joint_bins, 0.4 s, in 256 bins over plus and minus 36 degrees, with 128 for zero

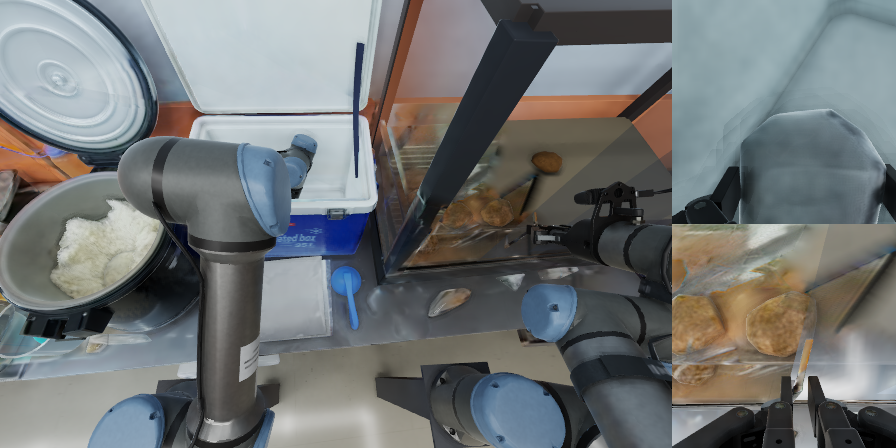R joints -101 -57 -146 -32 98 -12, 332 -471 393, 57 2 -82, 4 -100 0, 13. L joints -100 -141 -86 -73 107 -135, 544 155 65, -41 37 -83, 83 54 -17, 87. Camera 71 -1 942, 47 -5 -88, -5 -100 3

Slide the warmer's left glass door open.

110 115 134 132 138 112 37 128 128 128 128 128 128 254
